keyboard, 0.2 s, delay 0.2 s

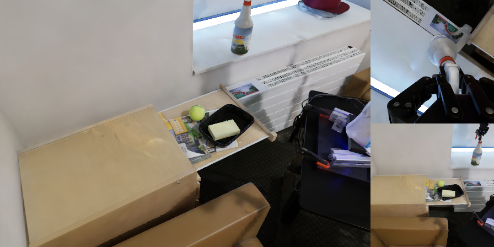R 259 415 1133, 1 100 3, -51 3 -86, 24. Camera 762, 0 72 69, 100 0 0

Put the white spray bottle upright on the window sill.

> d18 f12 w29 e5 x24
